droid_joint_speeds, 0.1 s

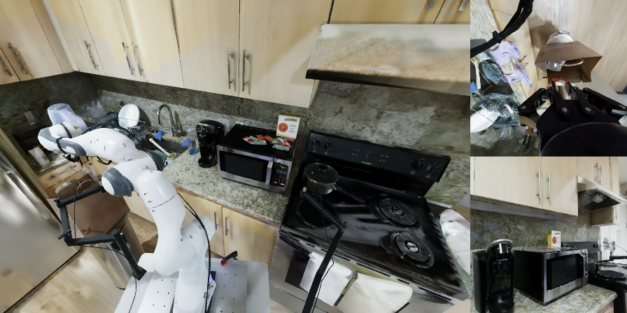R joints 54 29 10 -63 -8 108 -1, 384 672 323, 16 23 -96, -91 41 -5, 30. Camera -406 -220 956, 82 7 -57, 8 -100 0

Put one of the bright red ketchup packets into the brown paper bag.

[0.27, 0.51, -0.03, 0.44, -0.18, -0.07, 0.05, 1.00]
